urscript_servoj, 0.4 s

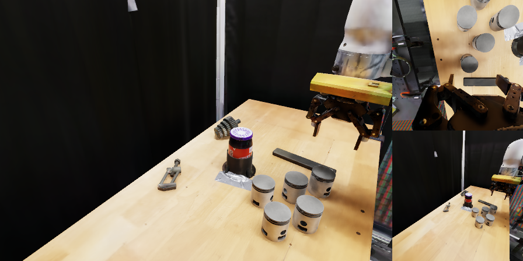R joints 21 -8 -20 -148 -3 142 100, 438 19 163, 0 1 -100, 99 -11 0, 88. Camera 412 612 475, 53 -69 -48, -80 -60 -3
servoj([0.3731, -0.1340, -0.3429, -2.5849, -0.0542, 2.4864, 1.7483])
rq_move(0)

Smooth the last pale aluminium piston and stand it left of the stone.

servoj([0.3743, -0.1327, -0.3437, -2.5773, -0.0545, 2.4805, 1.7489])
rq_move(1)
